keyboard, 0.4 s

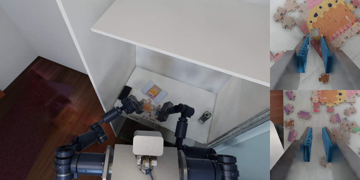R 176 1283 532, -44 87 23, 47 1 88, 15. L 47 1308 611, 42 87 26, 45 5 -89, 17. Camera 1326, -1 86 51, 100 1 0

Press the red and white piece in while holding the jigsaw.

R> a1 f15 s3 x1 L> x2
